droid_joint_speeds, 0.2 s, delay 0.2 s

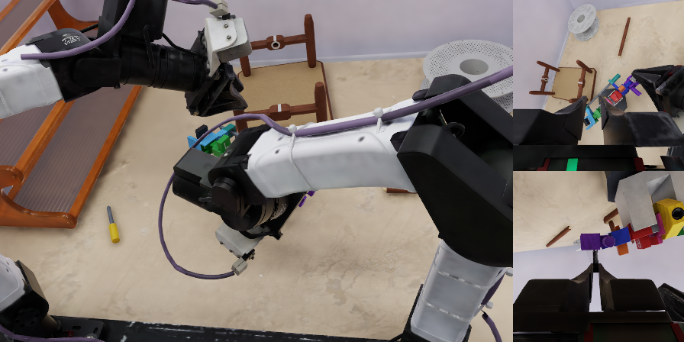R joints 68 86 58 -53 46 -76, 232 -113 160, 70 -17 -70, 51 80 31, 9. L joints -44 86 79 -24 13 33, 305 -21 263, 43 -74 -52, -90 -27 -35, 29. Camera -250 -196 701, 65 21 -73, 14 -98 -16

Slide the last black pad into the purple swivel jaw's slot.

[0.01, 0.01, 0.00, 0.00, 0.00, 0.01, 1.00, 0.00, 0.00, 0.00, 0.00, 0.00, 0.00, 0.67]
